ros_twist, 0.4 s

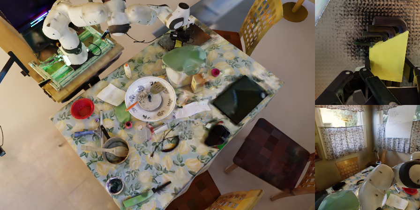R 394 616 28, -1 -1 -100, -87 -49 1, 50. Camera 1058 -374 1369, -29 33 -90, 75 66 0

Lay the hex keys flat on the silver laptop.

twist: {linear: {x: -0.001, y: 0.000, z: 0.001}, angular: {x: 0.00, y: 0.00, z: 0.00}}
gripper: {position: 0.011}
